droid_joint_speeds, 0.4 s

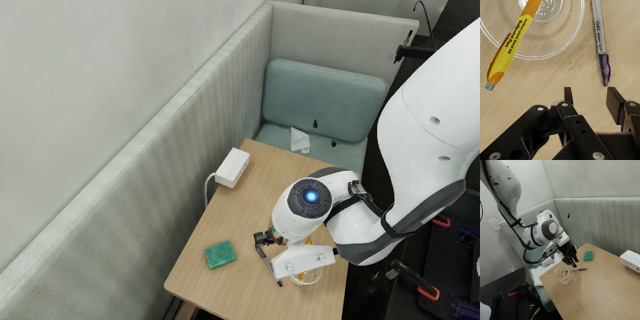R joints 35 41 -16 -130 -32 173 95, 475 151 95, 12 -19 -97, 67 74 -6, 40. Camera 410 490 796, 33 -57 -75, -83 -55 5

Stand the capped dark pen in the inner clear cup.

[-0.58, 0.11, 0.47, 0.19, 0.03, -0.10, -0.46, 0.54]
